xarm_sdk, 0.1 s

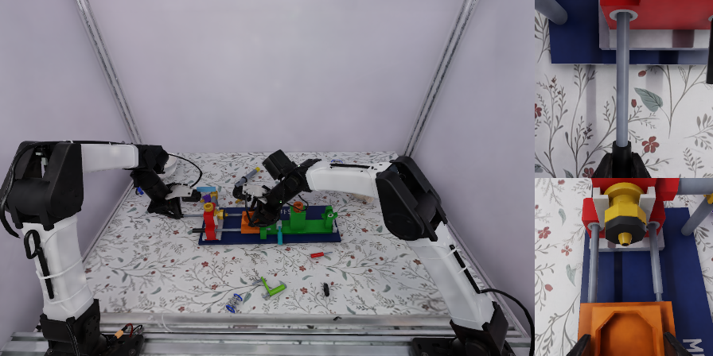R 345 69 70, -1 67 -74, 100 2 1, 50. L 370 311 54, 2 -30 -95, -100 -3 -1, 12. Camera -173 6 660, 77 2 -64, 1 -100 -2
right.set_servo_cartesian([345.4, 68.8, 69.9, 179.3, -42.2, 91.6])
right.set_gripper_position(473)
left.set_servo_cartesian([369.9, 310.6, 53.8, -179.5, -17.5, -88.7])
left.set_gripper_position(116)

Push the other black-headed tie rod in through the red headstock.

right.set_servo_cartesian([345.4, 69.0, 70.1, 179.2, -42.3, 91.8])
right.set_gripper_position(68)
left.set_servo_cartesian([371.6, 307.1, 54.9, -178.6, -16.5, -89.1])
left.set_gripper_position(0)
